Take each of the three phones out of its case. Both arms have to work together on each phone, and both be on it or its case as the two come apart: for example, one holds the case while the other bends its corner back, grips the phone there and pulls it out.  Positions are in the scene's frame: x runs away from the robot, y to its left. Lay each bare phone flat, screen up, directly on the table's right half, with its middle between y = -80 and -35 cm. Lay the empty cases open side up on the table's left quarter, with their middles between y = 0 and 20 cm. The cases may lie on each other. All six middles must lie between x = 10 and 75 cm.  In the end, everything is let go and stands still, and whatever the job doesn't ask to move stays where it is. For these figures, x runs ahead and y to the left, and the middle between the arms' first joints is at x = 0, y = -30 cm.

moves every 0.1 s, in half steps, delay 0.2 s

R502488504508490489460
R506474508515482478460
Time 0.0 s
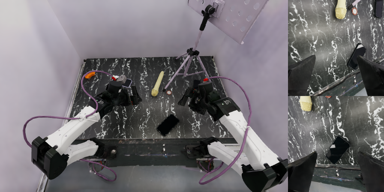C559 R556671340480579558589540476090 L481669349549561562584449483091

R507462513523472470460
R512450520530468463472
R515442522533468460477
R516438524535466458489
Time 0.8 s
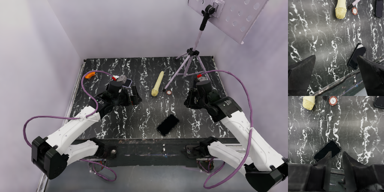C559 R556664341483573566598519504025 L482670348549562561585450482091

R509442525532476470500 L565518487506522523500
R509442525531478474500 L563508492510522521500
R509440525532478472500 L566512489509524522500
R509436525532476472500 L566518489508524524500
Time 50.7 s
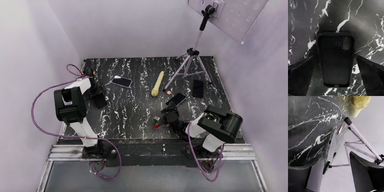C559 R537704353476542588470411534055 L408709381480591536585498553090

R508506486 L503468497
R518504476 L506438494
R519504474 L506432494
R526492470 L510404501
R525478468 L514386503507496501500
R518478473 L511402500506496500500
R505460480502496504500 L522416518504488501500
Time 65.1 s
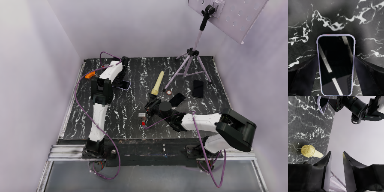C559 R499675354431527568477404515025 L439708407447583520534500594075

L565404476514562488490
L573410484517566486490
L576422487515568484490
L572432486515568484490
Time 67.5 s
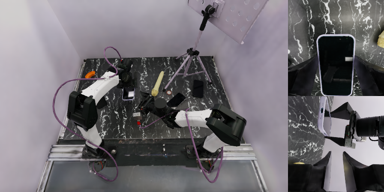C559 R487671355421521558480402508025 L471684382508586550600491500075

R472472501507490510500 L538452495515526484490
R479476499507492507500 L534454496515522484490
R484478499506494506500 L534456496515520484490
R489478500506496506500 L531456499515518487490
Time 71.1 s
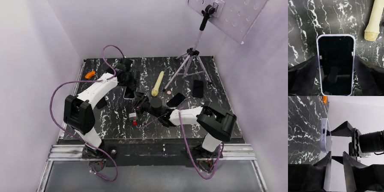C559 R479671354416516553484401503025 L477677380522582554598484485075

hold
hold
hold
hold
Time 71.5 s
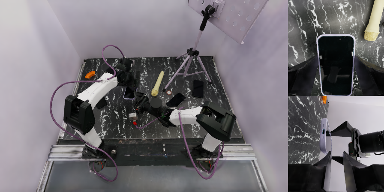C559 R479670354416515553484401503025 L477677380522582554598484485075

R503504500
R503504500
R503506500
R501506499
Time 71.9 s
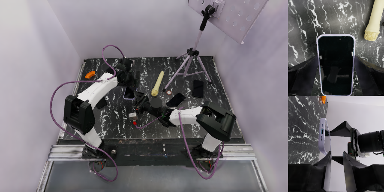C559 R479670354416514553485401503025 L476678380521582553598484485075

R503506500
R501506499
R501506499
R503506500
R503506500
R503506500
R501504499
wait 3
R501506499
R504512498
R504516498
R504516498
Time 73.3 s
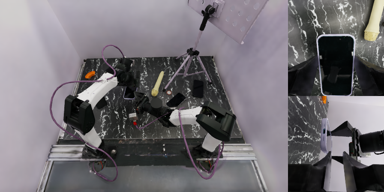C559 R479671354416515553484401503025 L477677380522582554598484485075

R501516499
R501522499
R501522499
R500512500
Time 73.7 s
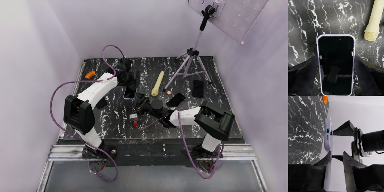C559 R480673354416515553485401503025 L476677380521582554598484485075

hold
hold
hold
hold
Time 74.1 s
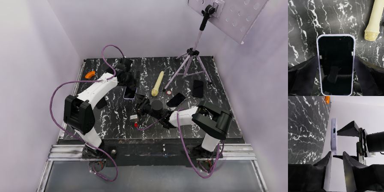C559 R480675354416515553484401503025 L476677380521582554598484485075

hold
hold
R508500494
R518498490
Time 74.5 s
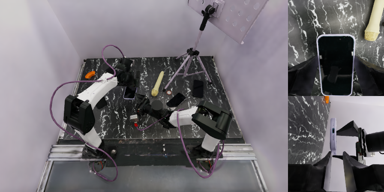C559 R480675354416515553484401503025 L476677380521582554598484485075

R520494488
R514480491
R506452497503500506500
R500442500503500506500
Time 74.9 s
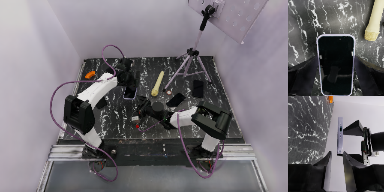C559 R482678353417518552482402504025 L476677380521582554598484485075

R496446504
R487450507
R482458513
R479464513
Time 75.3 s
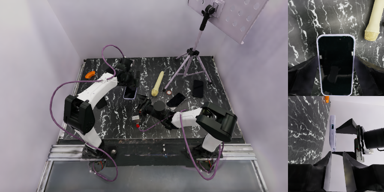C559 R482674352416515553484401503025 L476677380521582554598484485075

R480472512
R485478510
R487488507
R490500507
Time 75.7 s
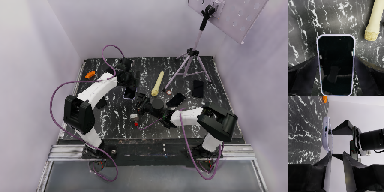C559 R480671353416514553485401503025 L476677380521582554598484485075

R492502506
R492498506
R493488504
R493486504
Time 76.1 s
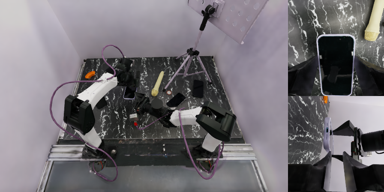C559 R480672354416516553484401503025 L476677380521582554598484485075

R493486504
R493486504
R493486504
R494488503
R497496503
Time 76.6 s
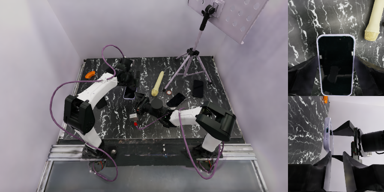C559 R480672354416515553484401503025 L476677380521582554598484485075

hold
hold
hold
hold
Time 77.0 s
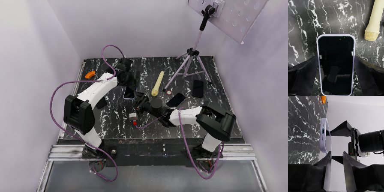C559 R479670354416514553485401503025 L476677380521582554598484485075

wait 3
R500504500
R500510500
R500510500
R503514500
R506514497
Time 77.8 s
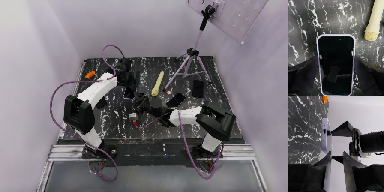C559 R479671354416515553484401503025 L476677380521582554598484485075

R506518497
R506524497
R507526496
R510528496
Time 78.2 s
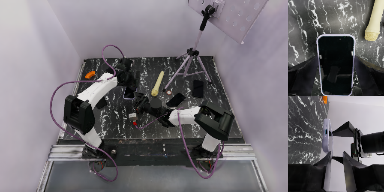C559 R478672355416515553484401503025 L476677380521582554598484485075

R511528494
R511528494
R513528493
R513528493
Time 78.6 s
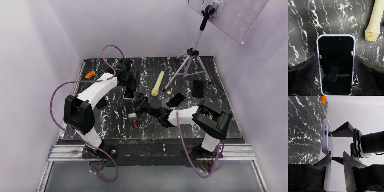C559 R478672355416513553486401502025 L476677380521582554598485485075

R511526494
R506522497
R504520498496500496500
R501516499496500496500
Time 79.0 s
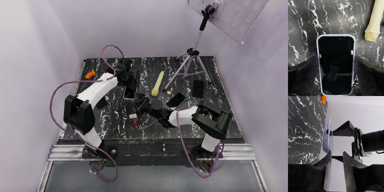C559 R479673354416512553487401501025 L476677380521582554598485485075

R500500500500500500500
R500500500
hold
hold
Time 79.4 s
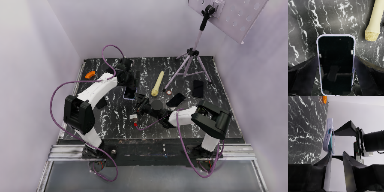C559 R479674354416513553486401502025 L476677380521582554598485485075

hold
R499496501
R500496500
R499498501
R497500500
R497504500
R497506500
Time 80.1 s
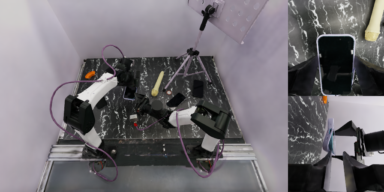C559 R480674354416513553486401502025 L476677380521582554598485485075

R500506500
R500504500
hold
hold
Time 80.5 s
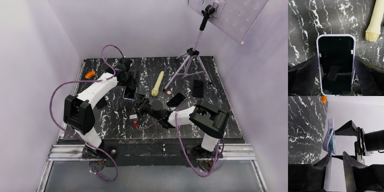C559 R479675354416512553487401501025 L476677381521582554598485486075

hold
R497504497
R493504496
R490504490
R487504485
R484502482
R483500478
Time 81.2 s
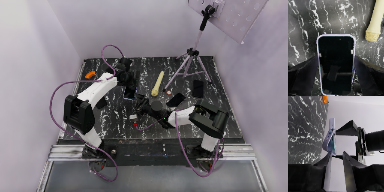C559 R479675354417512554487401502025 L476677381521582554598485486075

R484498482
R487496485
R490494490
R491494492
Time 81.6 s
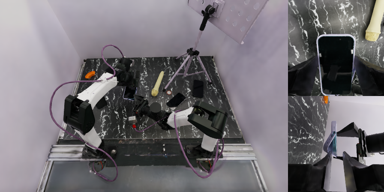C559 R478676353417513554486401502025 L476677380521582554598485485075

R491494492
R491494492
R491494492
R493494496
R496494499
R497494503
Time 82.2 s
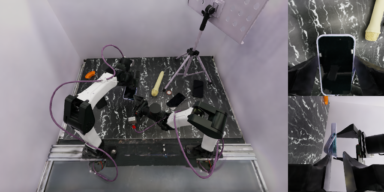C559 R477676351417513554486401502025 L476677380521582554598484485075

R497494503
R499494501
R497494503
R499494501
R499494501
R499494501
R500494503
R500494503
R500496503
R500496503
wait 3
R496500499
R492500500
R487502505
R485502507
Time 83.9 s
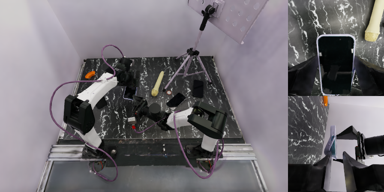C559 R477676351416513553486401502025 L476677381521581554598484485075

R486502506
R487502507
R489500509 L501502496
R490500507 L501502496
